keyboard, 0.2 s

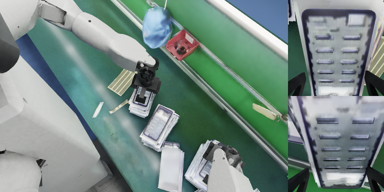R 307 770 88, 30 95 10, -75 17 64, 83. L 6 807 423, -7 100 7, -96 -9 28, 83. Camera 940, 0 90 43, 100 0 0

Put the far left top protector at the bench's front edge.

L> x1
